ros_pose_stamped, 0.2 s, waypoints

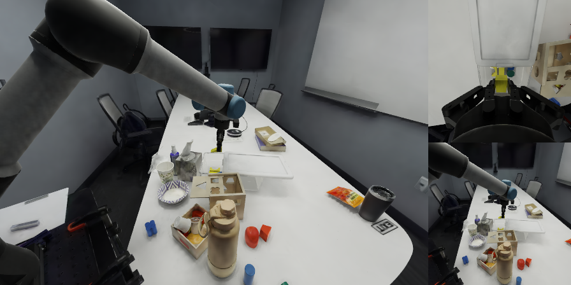R 740 80 203, -5 7 -100, -76 -65 0, 27. Camera 215 -412 592, 63 63 -45, 71 -71 0
pose: {position: {x: 0.7405, y: 0.0797, z: 0.2033}, orientation: {x: -0.907, y: 0.419, z: 0.038, w: 0.020}}
gripper: {position: 0.0270}

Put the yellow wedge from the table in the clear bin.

pose: {position: {x: 0.7405, y: 0.0829, z: 0.1895}, orientation: {x: -0.906, y: 0.420, z: 0.039, w: 0.020}}
gripper: {position: 0.0000}
